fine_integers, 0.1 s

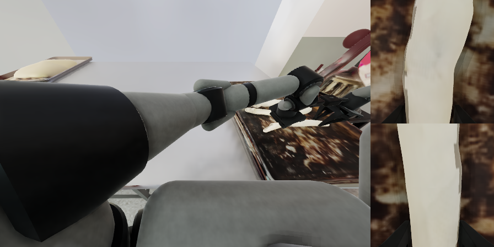R 413 -532 80, 1 28 -96, 100 -1 1, 31. L 405 -368 74, 15 -47 -87, -98 -17 -8, 32. Base. Camera 66 61 422, 70 0 -72, 0 -100 0
41279,-53214,7996,-20797,-20707,-3012,3105,40483,-36775,7386,21295,-18232,6290,3159,0,0,0

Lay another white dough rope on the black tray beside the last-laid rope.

41580,-53116,8134,-20768,-20775,-3128,3998,40130,-37020,7319,21184,-18176,6236,4320,0,2,-1
